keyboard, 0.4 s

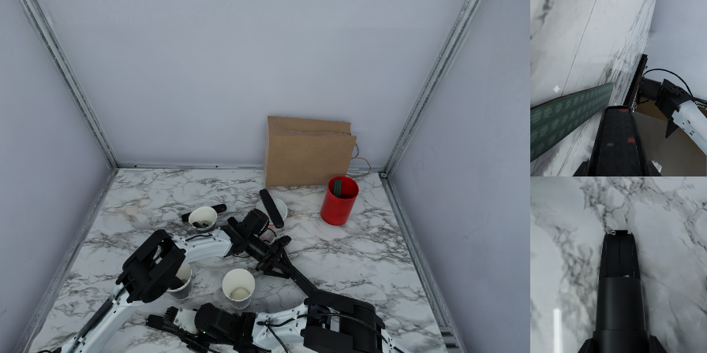R -206 838 215, -82 54 18, 21 0 98, 34. L 91 811 364, 82 27 -51, 34 -94 4, 35. Camera 853, 2 73 68, 100 -2 0

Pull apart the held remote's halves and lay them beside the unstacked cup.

R> x4 L> a1 w2 x35
